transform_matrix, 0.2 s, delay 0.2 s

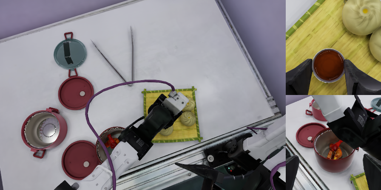R 30 -36 278, 66 75 0, 75 -66 1, 81. L 230 -130 59, 39 -73 -57, -89 -47 -1, 42. Camera 156 -4 755, 22 -8 -97, -34 -94 0
right matrix: -0.006 0.751 0.660 0.030 0.003 -0.660 0.751 -0.036 1.000 0.006 0.002 0.278; gripper: 0.081
left matrix: 0.261 -0.885 0.386 0.230 -0.507 -0.465 -0.726 -0.130 0.822 -0.006 -0.570 0.059; gripper: 0.042

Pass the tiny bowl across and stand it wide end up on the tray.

right matrix: -0.007 0.751 0.660 0.030 0.004 -0.660 0.751 -0.036 1.000 0.008 0.002 0.278
left matrix: 0.270 -0.889 0.370 0.227 -0.524 -0.458 -0.718 -0.130 0.808 0.000 -0.589 0.042; gripper: 0.057
